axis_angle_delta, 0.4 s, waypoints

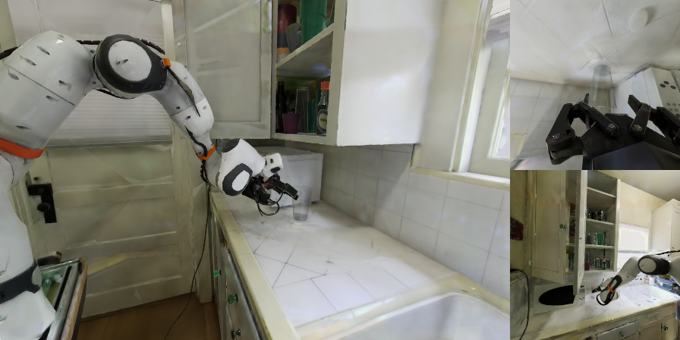R 784 10 122, 77 1 -63, 0 100 1, 89. Camera 209 -572 390, 56 80 -20, 82 -57 0

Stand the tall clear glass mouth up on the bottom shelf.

position: 6.8 -0.9 -5.2; rotation: -0.64 -0.76 0.13 0.7; gripper: 8.9
